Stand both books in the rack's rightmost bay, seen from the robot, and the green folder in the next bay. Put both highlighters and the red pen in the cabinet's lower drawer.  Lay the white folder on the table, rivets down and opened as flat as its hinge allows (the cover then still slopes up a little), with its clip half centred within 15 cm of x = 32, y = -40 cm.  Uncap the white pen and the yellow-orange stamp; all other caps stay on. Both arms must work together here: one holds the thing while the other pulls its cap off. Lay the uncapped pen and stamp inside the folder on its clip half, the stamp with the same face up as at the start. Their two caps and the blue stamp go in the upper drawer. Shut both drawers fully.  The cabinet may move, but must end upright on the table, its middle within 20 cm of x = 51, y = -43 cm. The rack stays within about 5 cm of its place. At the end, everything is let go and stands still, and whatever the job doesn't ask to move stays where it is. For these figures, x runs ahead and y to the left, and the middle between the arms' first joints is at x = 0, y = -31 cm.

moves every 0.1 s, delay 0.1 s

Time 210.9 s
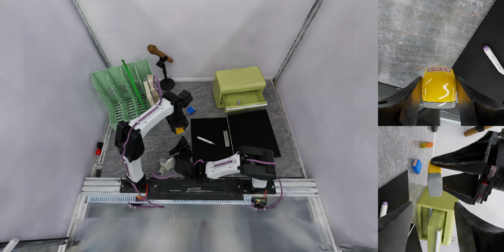C561 R483701343458522588495403522055 L479707359492599515592501539042

R491511523496499497500
R493517512497498495500
R495521504497497494500
R496520502498497495500
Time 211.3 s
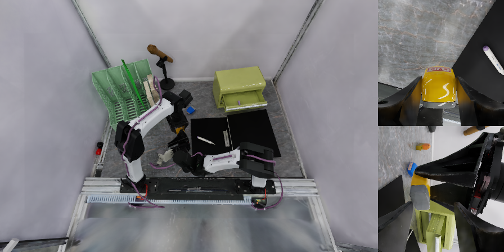C561 R482699350460523589498403524055 L479707360492599515592501539042

R496518502498497495460
R497517502498497496460
R498514502499498496460
R498503501500498501479 L500502497
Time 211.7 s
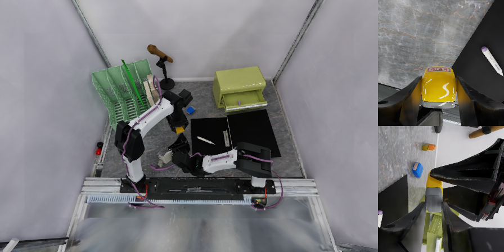C561 R481703350460526588492404525021 L480706360492598516592501539042

R497503501500498501480 L500502497
R498503501499498501480 L500502497
R498503500 L500502497
R499503500 L501502497
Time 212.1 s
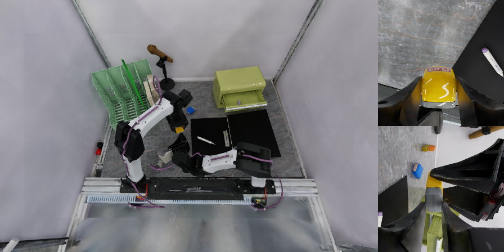C561 R481703350459526588493403525021 L479706360492598516592501539042

R501502497 L500502499
R502501494 L499503502
R506500491500500499490 L498503506499502499490
R509500489499502498490 L497504510
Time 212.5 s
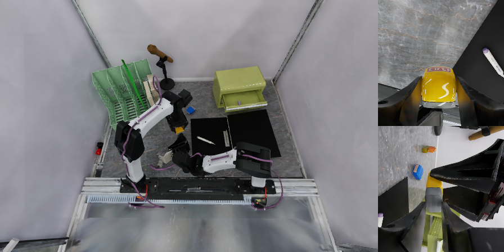C561 R481703350458526587493403525021 L479707360491598516592502540042

R512498485499502499490 L495506515
R513495479499501499490 L491507520500501500490
R512494480 L492505520
R510493484 L490502523505500502490
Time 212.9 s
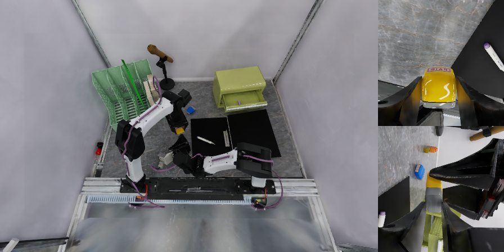C561 R481704348457526586492404526021 L480708359495599509593501538042

R509492488 L489501527508499504490
R509492489 L489501529509498504490
R510492489 L489501529510498504490
R509492489 L489500529510498504490
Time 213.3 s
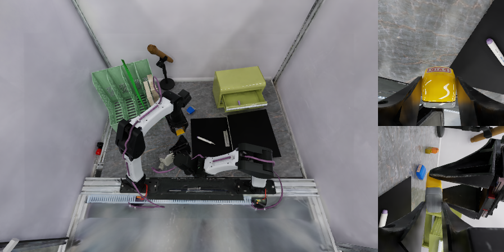C561 R481704347456527586492404526021 L480708358497600506593501537042

R509493491501503500490 L489500529510498504490
R508494494501503500490 L491500526510498504490
R508499504501504499490 L498500506504501503490
R508502509501504498490 L504501490498503502490
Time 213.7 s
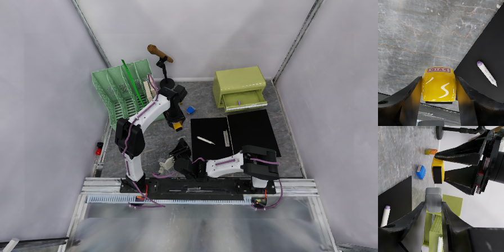C561 R482702342455526585493404526021 L476708369494598518591498541042

R505502508501503498490 L505501486496503501490
R502502506 L503501487495502501490
R501502505 L500501489495501501490
R499502502 L498501491496500500490
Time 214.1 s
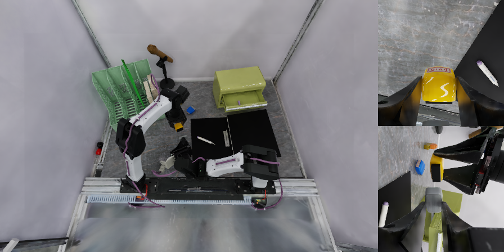C561 R484702343458526587493404526021 L477708367493598518592500539042

R498502501 L499500494
R497502500 L501500496
R497502500 L501500497
R497502500 L501500498
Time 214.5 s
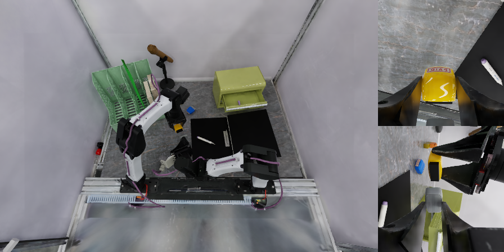C561 R484702344458526587493404526021 L477709366492598516592501539042

R497502500
R498500500
R498499500
R498498500
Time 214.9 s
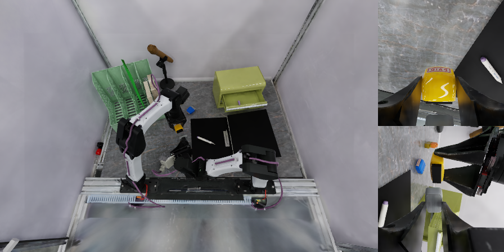C561 R484703344459527587491404526021 L477709366493599515592501538042

R498498500
R498499500
hold
hold
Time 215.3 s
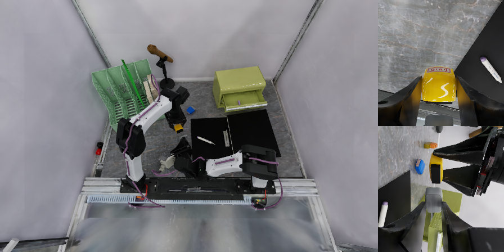C561 R484702344458526587492404525021 L477709366493599515592501538042

R518506511484502507490
R537513523468506513490
R554507533460512520490
R561497534459516524490
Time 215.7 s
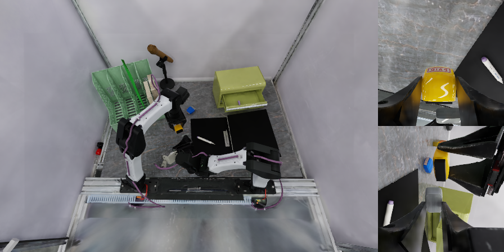C561 R489704350460536585499408539021 L477709365493599515592501538042

R557495526460518525490
R552498522461519524490
R552499520461522522490
R553498519462525520490
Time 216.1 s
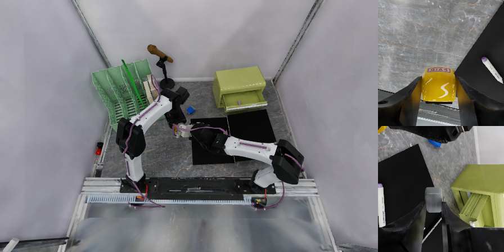C561 R508699365467553578534429562021 L477709365493599515592501538042

R552494518463527519490
R550492517464529518490
R548495518465529516490
R546499518465529514490
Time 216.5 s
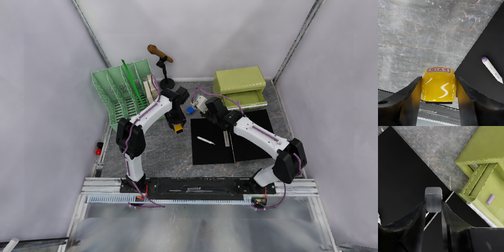C561 R525692379477567570566458562021 L477709365493599515592501538042

R543500517468528513490 L500499504502496500490
R540498516472528513490 L500499507504492500490
R537499515476526512490 L517507495506490502490
R536500515479525512490 L534515481507491505490
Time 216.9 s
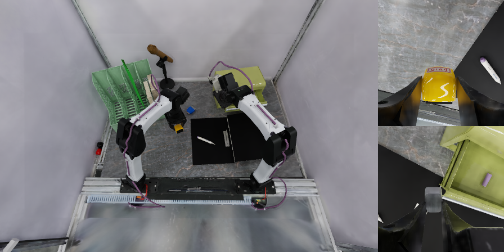C561 R540689392486580559588482544021 L477709366493599515591500541042

R534505516483523511490 L548522469508492506490
R534509517485522510490 L556525465510493506490
R533517514487519508490 L552529469511491505490
R532521513488517507490 L549533474512490506490
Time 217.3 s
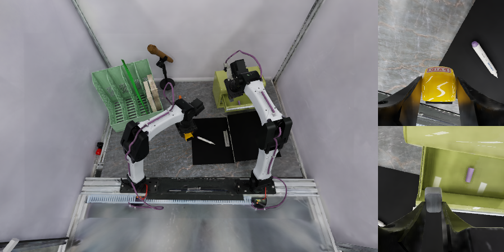C561 R553690403492585552597495522021 L492713354490597522591500542042

R519515508492511505490 L547539472511493506490
R506505506497506504490 L547542468510497507490
R495508503500502503490 L535530481508498504490
R491516502 L522519497507496501490
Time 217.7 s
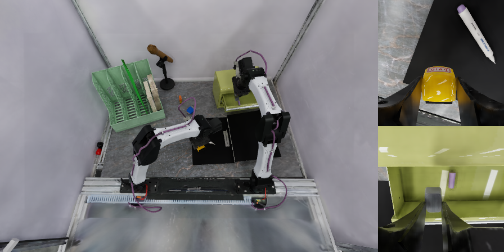C561 R562695409496587548600500510021 L508722341486594530591500542042

R491528504 L511517510506495500490
R491533504 L504521516506495500490
R491532504499500502490 L499529511504497503490
R492533502498500502490 L492538506502497506490
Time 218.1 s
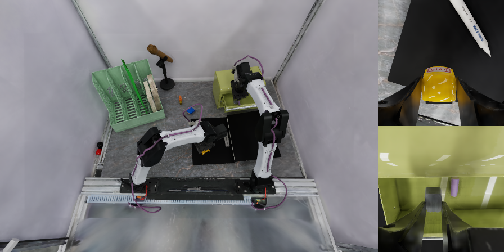C561 R561704409496588547600500509021 L513726340488594533590496543042

R492524500498500502490 L491532504501498507490
R493518498497500502490 L494524505501498506490
R493509498 L496515506502498504490
R493504498 L496512506502498504490
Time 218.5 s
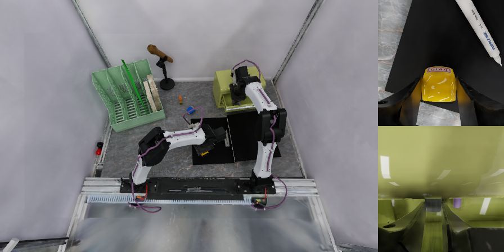C561 R561711410496589546600500509021 L512731340486594533590498543042

R493503497 L495512506502498504490
R494503496 L494512505501498505490
R494503496 L494511504501498505490
R495503496 L495508503500499504490
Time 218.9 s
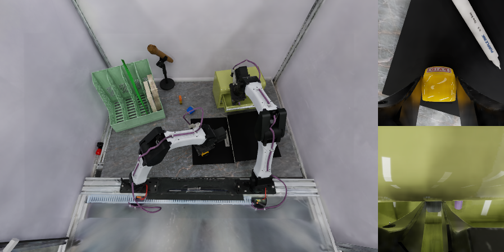C561 R561711411495588546600501508021 L511733341485593534590499544042

R496503496 L497503502
R498503496 L499499501
R499503497 L500499502
R499503497 L500499501
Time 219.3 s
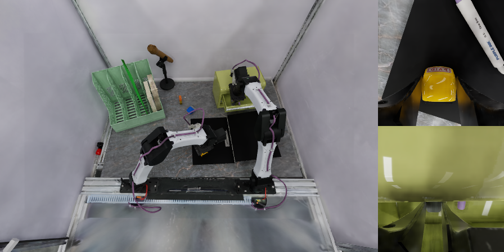C561 R560711410494588546600502509021 L511735341483593534590500545042

R500503497 L500499502
R500502497
R501502497
R501502497
R501502497
R501502497 L502499498
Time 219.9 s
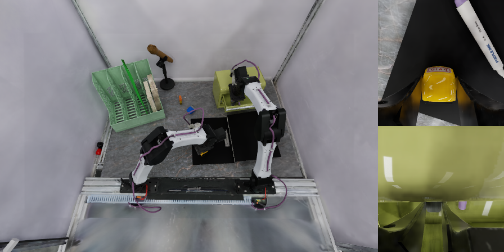C561 R559711410494588546600502509021 L510735342482592534589500545042

R501502497 L502499498
R501502498 L502499498
R501502498 L502499498
R501502498 L502499498
R501502498 L501499499
R501502498
R500501498
R500501498
R500501498
R500501498
R500501498 L501499499500500499520
R501501498 L501499499500500499520
L501499499500500499519
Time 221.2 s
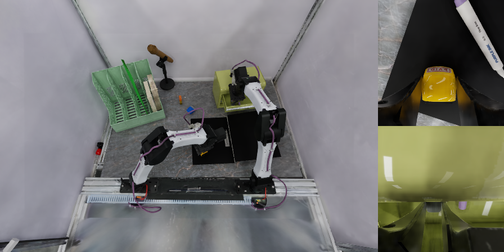C561 R559711410494589546600502509021 L510735342482592534589501545051

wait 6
L494499497499500502500
L488499494498500505500
L497482499500505502500
L506465505502510498500
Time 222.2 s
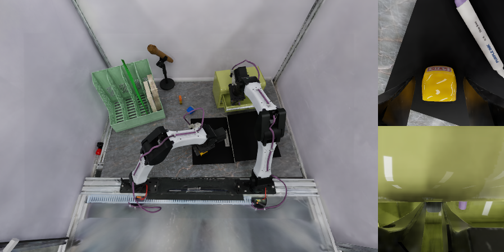C561 R559711410494589546600502509021 L510735342482592534589501545061

L499451509505521495500
L490441511508531492500
R500500500500500500515 L470449509510539494500
R500500500500500500515 L457465509511543497500
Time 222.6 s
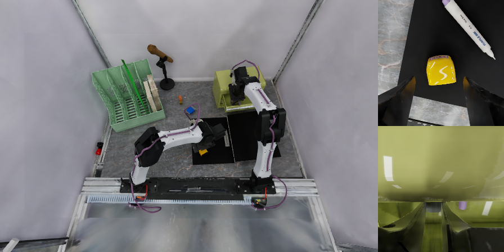C561 R559711410494589546600502509021 L508723342492592539596496528061

R500500500500500500514 L455483510510546501500
R499493507504500500500 L461492510510548502500
R499491505503500500500 L469494511511550502500
R500494499500500500500 L472493510512551500500
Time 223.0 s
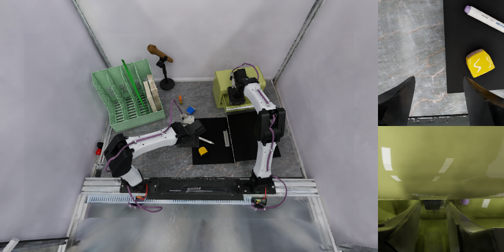C561 R560714406495591540600502509034 L491716343508589545599496490061

R498473498502499501500 L475491510514551499500
R496452499505498503500 L476490510516551499500
R483428508515494507500 L478490508518551499500
R471411518525491512500 L480491507520551499500
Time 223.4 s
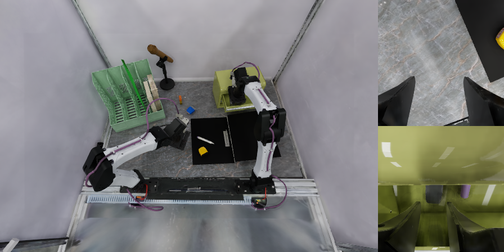C561 R560710406494592539600503509034 L477715345526585546586500450061

R452418511531487515511 L480491506521550500500
R437424504536483517511 L481491505523548500500
R434448495534485516514 L483490505524545501500
R437468491530489514507 L485490503524543501500
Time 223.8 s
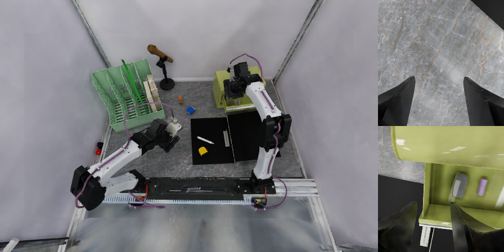C561 R547695405479581554597511521046 L465713346543578546561512422061

R435491500521489508513 L487489502524539501500
R430505507514488503509 L489490501523536501500
R424511524512485498514 L489492498522533502500
R424523535509483495509 L490494496520530503500
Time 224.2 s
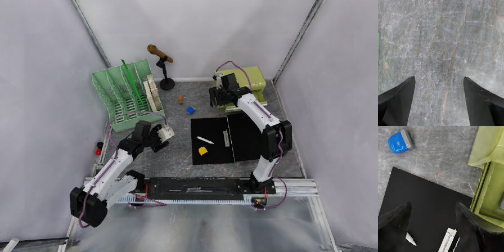C561 R527698398465574558591514539060 L457710348554569548537532413061

R430530545510485495514 L491495494519527503500
R436530547512486496509 L492495493518525503500
R440530542513488498514 L490496494516519502500
R438528541513489500508 L488497496514513501500
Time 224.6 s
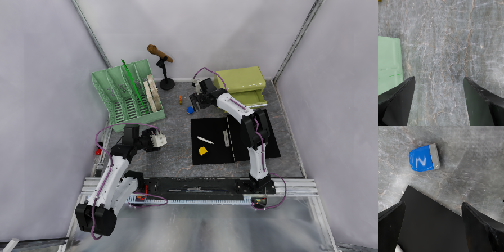C561 R506716405461578549584509554076 L449708349559563551519550416061

R455511534513493502506 L496499496509510500500
R473495527512496503500 L504501496505509499500
R489479520511499504500 L511502496502509498500
R493470521512501505500 L511502497500508497500
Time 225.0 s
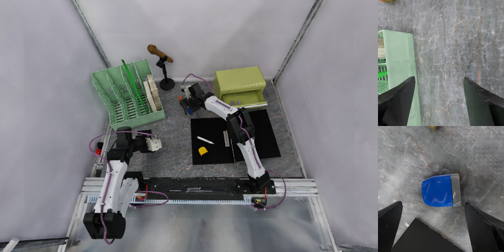C561 R494729409458578546579506561082 L444706349559559555514559421061

R494470521511501505500 L510503497499507496500
R494470520511501504500 L510503497499506496500
R495473518510501504500 L508502498499505496500
R496479513507501503500 L506502498499503497500
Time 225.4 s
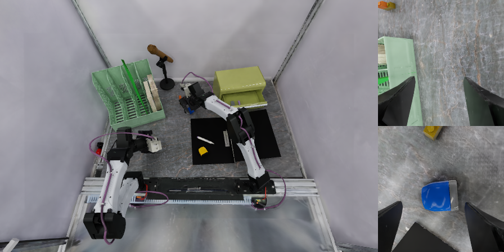C561 R492726412457575550579505561082 L446706348562558553511560421061

R500488506504501501500 L503501500
R500491502
R500493500
R501494499 L499499502
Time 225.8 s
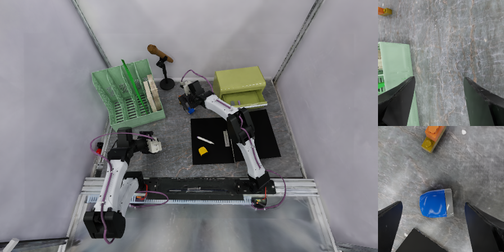C561 R492723414456572554579503561082 L447707347565557550511559420061

R501494499 L499499502
R500495499 L499499502
R500497499 L499499502
hold
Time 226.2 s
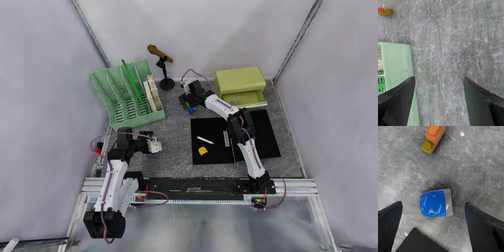C561 R492722415456571554579503561082 L447707347565557551511559420061

R501502499
R500502499
R500502499
R500502499
R501502499
R501503499
R501503499
R500503498
R499509498500493500500
R498515499502487501500
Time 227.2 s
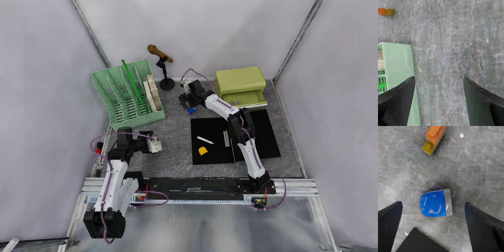C561 R492721415456571555579503561082 L447706348565557551511559420061

R498523499502488501500
R498529498501491501500
R498526499500494501500
R497523499500496502500
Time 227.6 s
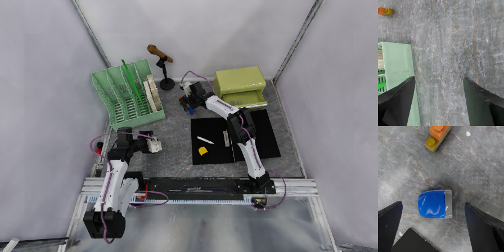C561 R492725414452571552574501567082 L447707348565557551511559420061

R497524499499497502500
R499528497498498501500
R500528496497498500500
R501529497497498500500
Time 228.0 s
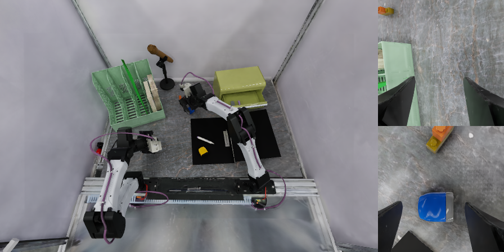C561 R491726414450570552573501568082 L447707348564557551511559420061

R501530496496498499500
R502532495496498499500
R502532495496498499500
R502531495496498499500
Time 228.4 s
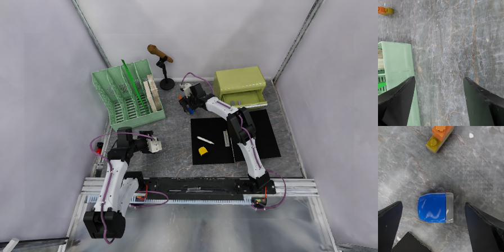C561 R491727414450569552573501569082 L447707348564557551511559420061

R501529496496498499500
R501528497496499500500
R501528497496499500460
R501528496496499500460
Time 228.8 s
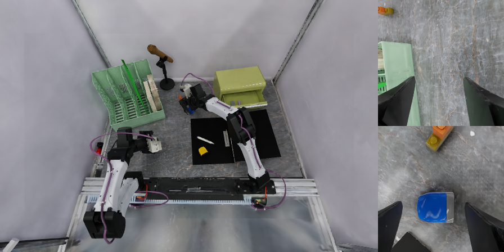C561 R491728414450569552573501569077 L447707348564557551511559420061

R501527496496499499460
R501521496496499499460
R501519494496499498460
R503520491495499497477
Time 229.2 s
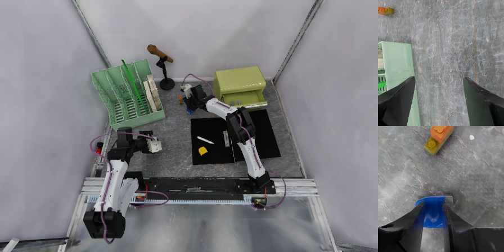C561 R491729416448567553572501569011 L447707348564557551511559420061

R503520489494499496500
R506519490494500496500
R506519490494500496500
R506518490494500496500
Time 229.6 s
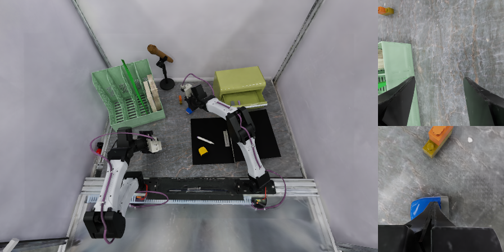C561 R491729416447566553572502569000 L447707348564557551511559420061

R506518490494500496500
R506519490494500496500
R506518490494500496500
R506518490494500496500
R506518490494500496500
R506518490494500496500
R506518490494500496500
R506518490494500496500
R506518490494500496500
R506518490494500496500
R506518490494500496500
R506518490494500496500
R500500500500500500500
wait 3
R503499494496500497516
R506498489493500495516
R507498489492500494515
R507494488491500493536
R507491487490500492535
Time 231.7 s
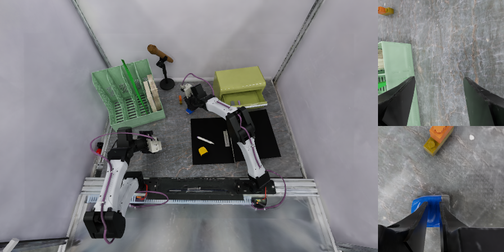C561 R491729415448569551572503570020 L447707348564557551511559420061

R504486491492500493540
R501480496496500494534
R500480498498501495529
R499479499501501497513
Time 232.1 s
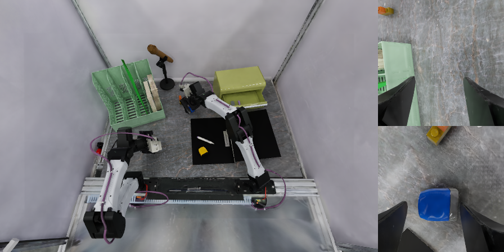C561 R492731413452577542571506570076 L447707348564557551511559420061

R496470505505501500500
R493463509509500503500
R491460512510500504500
R490459513511500504500
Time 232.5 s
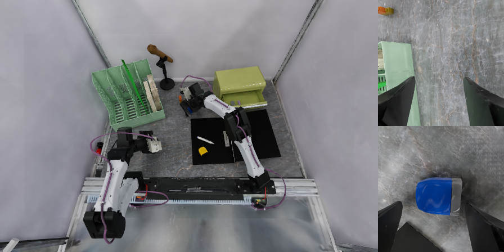C561 R494735410456582537572507569083 L447707348564557551511559420061

R490460513511500504500
R492465511509500504500
R495471507507500503500
R497476507506500503500
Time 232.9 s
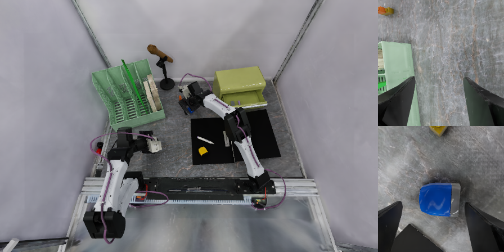C561 R492730411455580540572505570083 L447707348564557551511559420061

R498482506504500503500
R498491504503500502500
R499500502
R501506500
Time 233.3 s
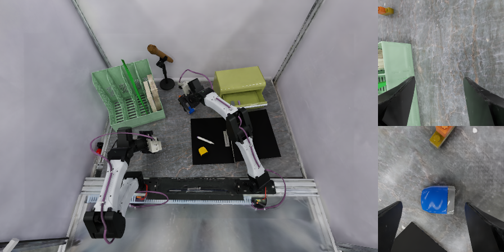C561 R491724413453576545572503570083 L447707348564557551511559420061

R502507499
R502507498
R502508498
R502508498
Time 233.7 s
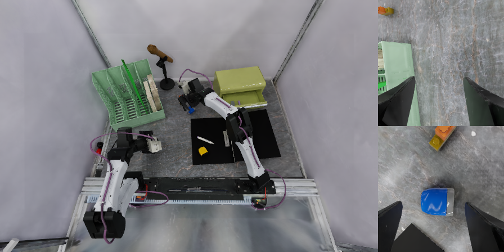C561 R491723414453576545571503570083 L447707348564557551511559420061

R502507498
R502507498
R502505499
R501503499
R501502500
